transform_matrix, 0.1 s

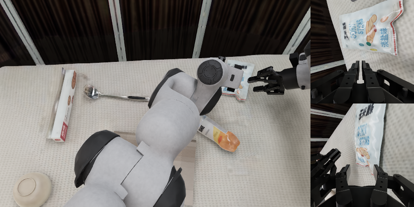R 666 -407 75, 29 71 -64, -26 -59 -77, 46. L 727 -278 73, 55 -34 -76, -70 30 -65, 7. Camera 123 5 878, 51 -3 -86, -5 -100 0
right matrix: 0.920 -0.257 0.294 0.666 -0.391 -0.590 0.707 -0.407 -0.008 -0.766 -0.643 0.075; gripper: 0.046
left matrix: -0.443 -0.704 0.554 0.727 -0.893 0.296 -0.338 -0.278 0.074 -0.645 -0.761 0.073; gripper: 0.007

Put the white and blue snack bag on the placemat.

right matrix: 0.921 -0.256 0.295 0.673 -0.390 -0.590 0.707 -0.404 -0.007 -0.766 -0.643 0.053
left matrix: -0.446 -0.704 0.552 0.734 -0.892 0.296 -0.343 -0.276 0.078 -0.645 -0.760 0.051
